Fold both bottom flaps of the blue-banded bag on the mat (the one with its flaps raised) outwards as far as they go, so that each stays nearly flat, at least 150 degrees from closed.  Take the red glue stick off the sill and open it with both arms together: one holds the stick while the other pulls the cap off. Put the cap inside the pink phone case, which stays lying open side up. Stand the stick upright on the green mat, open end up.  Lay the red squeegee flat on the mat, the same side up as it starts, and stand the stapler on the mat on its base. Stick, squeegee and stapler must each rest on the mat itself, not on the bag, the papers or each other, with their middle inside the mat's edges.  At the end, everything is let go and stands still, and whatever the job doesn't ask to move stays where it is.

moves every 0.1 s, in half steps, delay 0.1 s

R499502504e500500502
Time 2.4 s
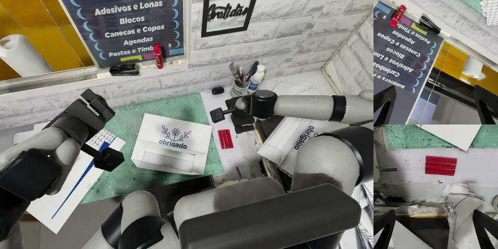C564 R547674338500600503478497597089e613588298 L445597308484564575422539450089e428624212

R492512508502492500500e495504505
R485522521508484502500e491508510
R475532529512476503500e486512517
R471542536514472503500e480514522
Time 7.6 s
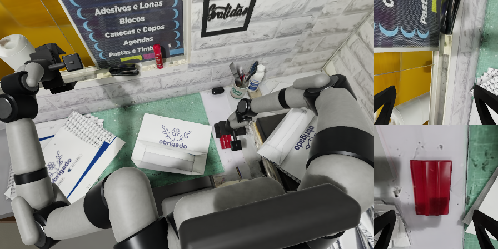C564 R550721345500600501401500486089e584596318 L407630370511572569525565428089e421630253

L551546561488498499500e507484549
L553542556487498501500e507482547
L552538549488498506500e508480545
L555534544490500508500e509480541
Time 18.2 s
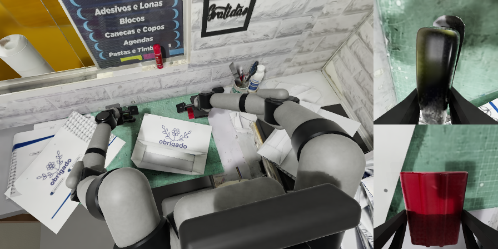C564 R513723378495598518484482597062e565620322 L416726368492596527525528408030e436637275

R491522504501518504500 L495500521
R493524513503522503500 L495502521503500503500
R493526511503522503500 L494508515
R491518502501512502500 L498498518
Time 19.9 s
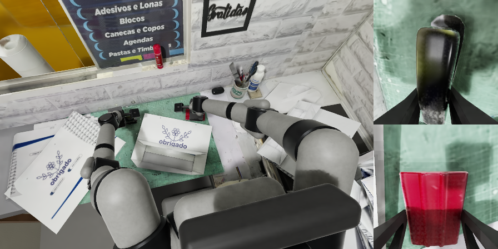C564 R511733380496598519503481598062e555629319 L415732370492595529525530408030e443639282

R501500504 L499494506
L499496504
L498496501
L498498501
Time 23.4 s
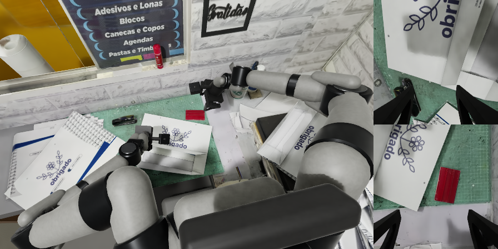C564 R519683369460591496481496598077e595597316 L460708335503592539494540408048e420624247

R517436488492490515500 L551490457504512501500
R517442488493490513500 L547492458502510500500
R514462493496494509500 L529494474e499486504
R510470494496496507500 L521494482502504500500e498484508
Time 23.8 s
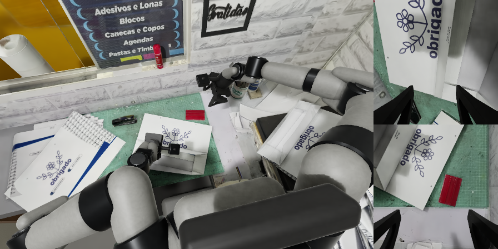C564 R522672368452587490475497597077e600591312 L470707326506591540488540409048e420622245

R507470489494494507500 L519490488503506503500
R508468492496494507500 L521490490506506501500
R507472496499496506500 L524492487502506500500
R508478494497496505500 L515494489
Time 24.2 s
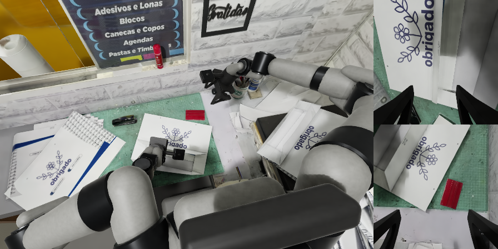C564 R523667366449585486472499596077e602589310 L474706324507591542484542411048e420621245

R503482495497496505500 L511496490502502500500e499486512
R505484497 L510496492e499482514
R505488497 L504496499
R505486495497498503500 L507492504504502501500
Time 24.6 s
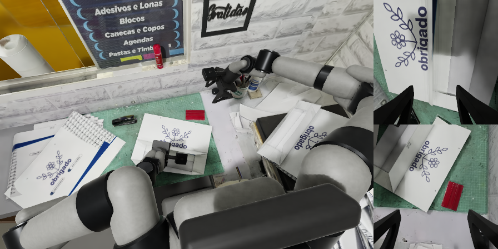C564 R523665366447583484470499596077e603588309 L476706321507591542483542411048e420619246

R503486495 L513496497
R505488497 L511496496
R503492497 L508494502e500490510
R501494496 L506496501e500490510
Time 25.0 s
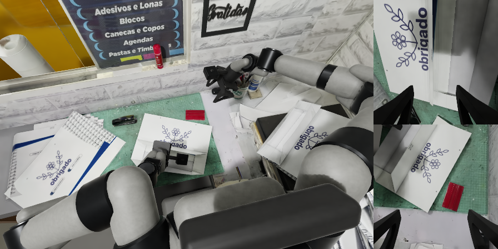C564 R524663365446582483470500595077e603587309 L478706319507591542482542411048e420619247

R501496496 L500496508
L499498504
L501498502
L501498504
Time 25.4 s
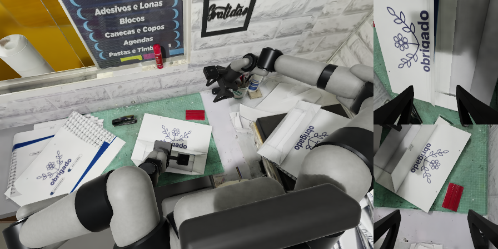C564 R524663365446582483469500595077e603587309 L478705320507590542482543411048e420618248

hold
hold
hold
L498522501500502500460
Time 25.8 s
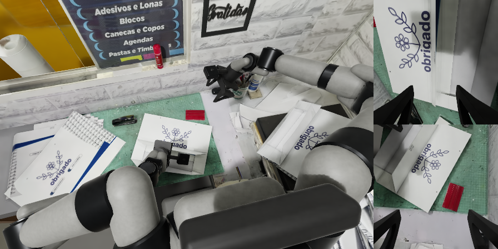C564 R524662365446582483469500595077e604587309 L478705320507590542482543411048e420619248

L499544504500502498460
L499554504499502498465
L508554500497502497486
L508554502
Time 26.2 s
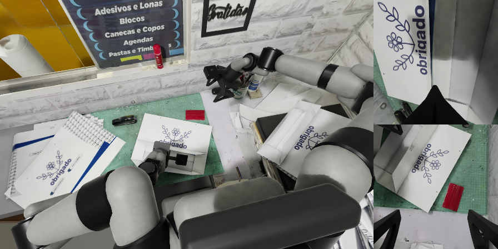C564 R524662365446582483469500595077e604587309 L476713321507590542481543412000e421622249

L507554504
L507554504
L509552506
L513530524
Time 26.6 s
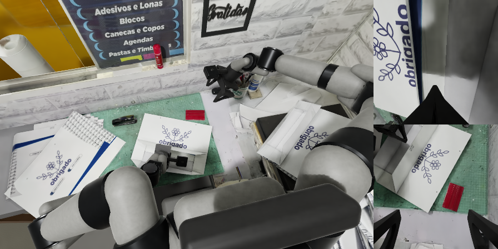C564 R524662365446582483469500595077e604587309 L476725323507591541482542411000e425630251

L518508539
L519488552
L516478555
L510478556
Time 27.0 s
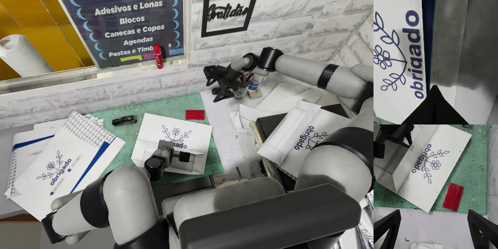C564 R524662365446582483469500595077e604587309 L479726329508591541482542411000e427634254

L511480556
L514492553
L516502555
L513514548
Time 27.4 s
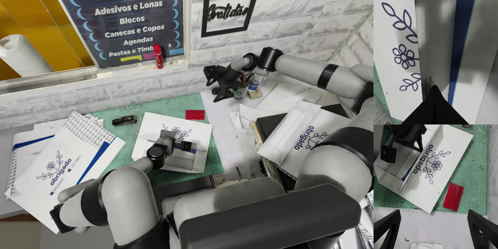C564 R524662365446582483469500595077e604587309 L481724340507590542482543411000e430636259

L515518542
L512522527
L510522519
L506514508
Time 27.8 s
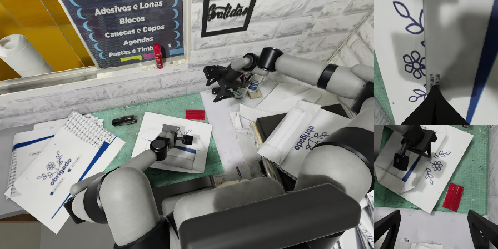C564 R524662365446582483469500595077e604587309 L482727348508591542482542411000e434640264

L501504504
L499476487
L495452476
L487460450
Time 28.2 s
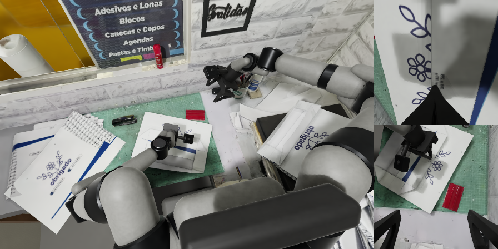C564 R524662365446582483469500595077e604587309 L484725348509590543482544412000e434639263

L476486429
L474500418
L478502419
L482504418
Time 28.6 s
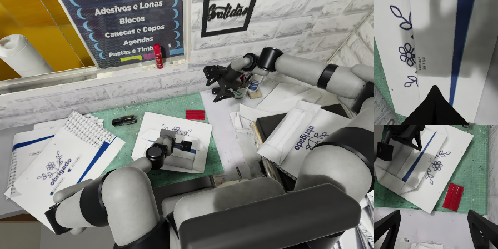C564 R524662365446582483469500595077e604587309 L480719335509590543481544412000e427632256

L480506417
L485506441
L485510443
L484510437
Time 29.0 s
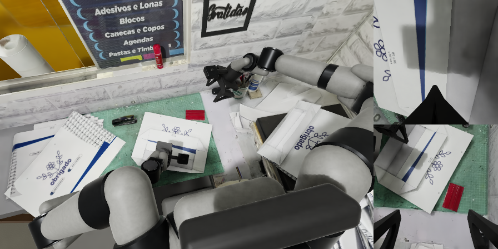C564 R524662365446582483469500595077e604587309 L478720323509590543482544412000e423628250

L486516429
L485526435
L487530440
L489538440
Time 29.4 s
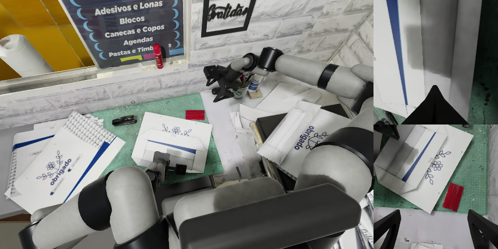C564 R524662365446582483469500595077e604587309 L475724312509590543482544412000e422626245

L490542448
L493536468
L497534477
L501520486
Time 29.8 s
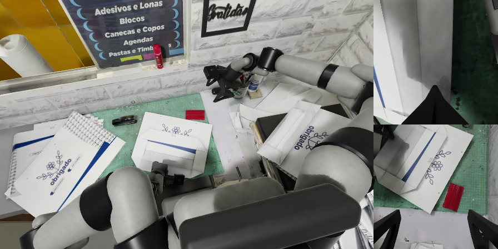C564 R524662365446582483469500595077e604587309 L473731304507591541482542411000e422627243

L505504497
L506466512
L508434518
L507416539
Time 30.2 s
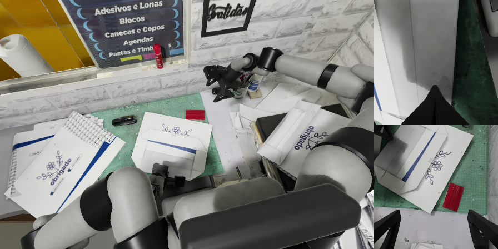C564 R524662365446582483469500595077e604587309 L475729304509590542482543411000e422627242

L499418549
L507414559
L511414560
L504450534
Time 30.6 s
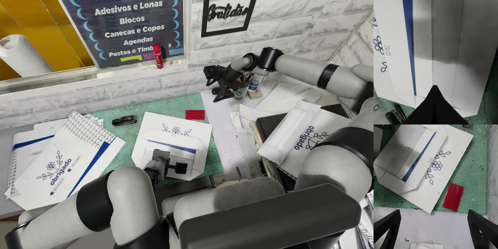C564 R524662365446582483469500595077e604587309 L477710316509590542481543412000e420619245

L500484510
L497504495
L497504493
L499504494
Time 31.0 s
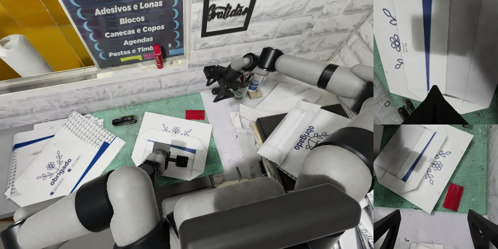C564 R524662365446582483469500595077e604587309 L477706319509590543481544412000e419617247

L499502496
hold
hold
hold
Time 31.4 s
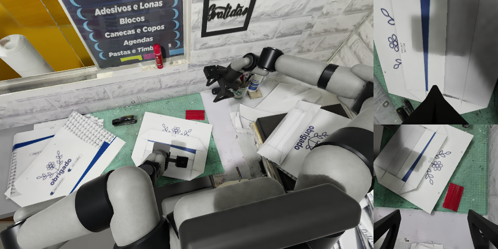C564 R524662365446582483469500595077e604587309 L477707318509590542481543412000e419617246

hold
L498488526505490489540
L496478552509478479540
L493468572514474477540
L503470566510476476539
L506472563510476474526e504510517
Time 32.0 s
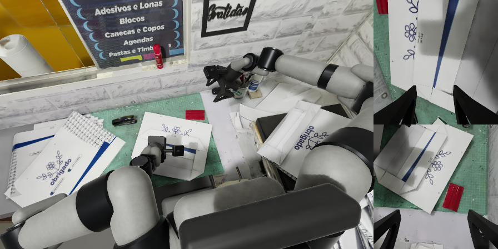C564 R524662365446582483469500595077e604587309 L474703329513587548503548412055e419619247

L505470567512476474512e504512519
L495468573511474478500
L498460580514474477500
L506466571513474472500
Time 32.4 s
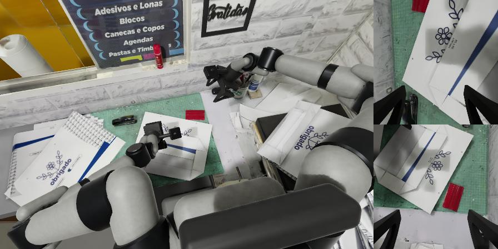C564 R524662365446582483469500595077e604587309 L473696343519580557528552419066e420622250

L501472566510474474500
L504480542508484485500e507514516
L505476540508484483500e508512516
L502470552509478478500
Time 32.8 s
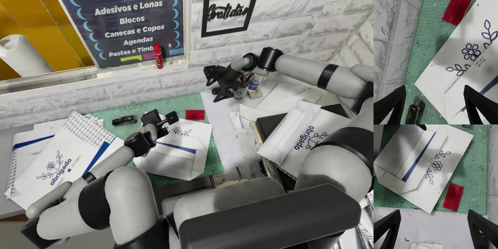C564 R524662365446582483469500595077e604587309 L474693351521575563547548426066e422628252

L497452573514472477500
L504458563512474476500
L508462555510474476500
L504460554510474476500
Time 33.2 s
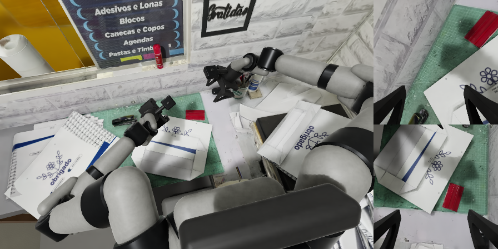C564 R524662365446582483469500595077e604587309 L472685363520567572565546439066e425633255

L506452553512476476500
L505454550510476476500
L507452549510474476500
L507448549510474476500
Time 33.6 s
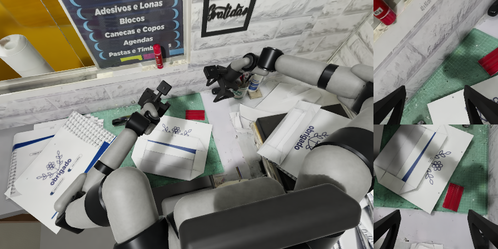C564 R524662365446582483469500595077e604587309 L472675374516558580583536458066e432642259

L509444547510474474500
L505442550510472474500
L508442553512472474500
L507444557512472474500e595556541
